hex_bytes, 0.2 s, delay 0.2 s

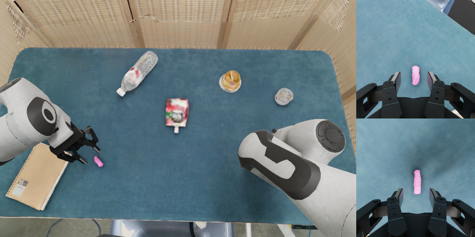R 261 783 180, -13 98 14, -73 0 -68, 45. L -321 784 163, 32 88 -34, -73 0 -68, 45. Camera 859, -2 94 35, 100 2 0

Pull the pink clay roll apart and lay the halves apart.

7FD8007DF80080080077C8107FB7E2800800800794
